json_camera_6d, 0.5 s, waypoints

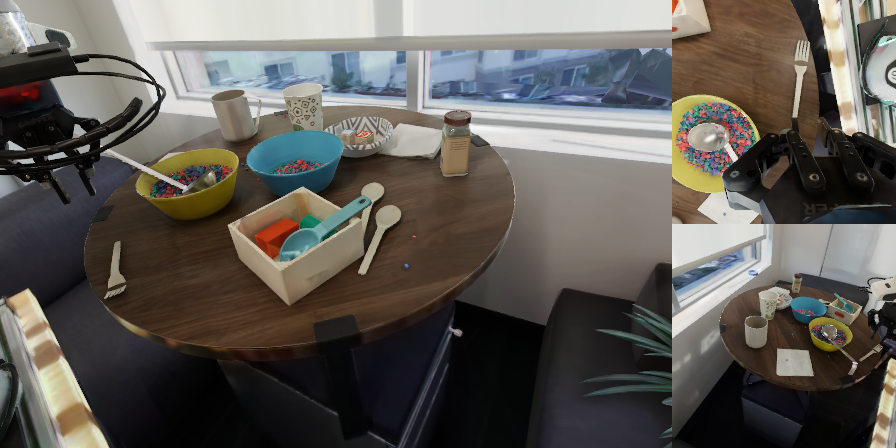R -368 -47 531, 18 86 48, -85 38 -36, 30. Camera 354, -11 -79 -60
{"arm": {"position": [-0.368, -0.047, 0.531], "rotation": [0.497, 0.339, -0.799, -0.848, 0.385, -0.364], "gripper": 0.030}}

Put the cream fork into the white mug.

{"arm": {"position": [-0.353, -0.008, 0.545], "rotation": [0.427, 0.452, -0.784, -0.893, 0.347, -0.286], "gripper": 0.030}}
